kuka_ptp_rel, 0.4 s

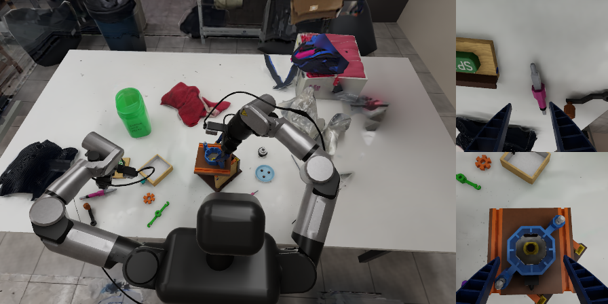R joints -118 -47 79 -66 50 -77 50, 438 38 198, 2 50 -87, 100 -3 1, 80. L joints 65 118 72 -100 -90 -89 -30, 331 509 83, -1 35 -93, -98 -19 -6, 47. Camera -130 -32 1051, 55 3 -83, 5 -100 0

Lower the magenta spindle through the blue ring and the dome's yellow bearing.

R: GRIP(80.6)
L: PTP_REL {A1 0.22, A2 2.60, A3 -2.01, A4 1.93, A5 0.66, A6 0.02, A7 -2.57}
L: GRIP(48.4)
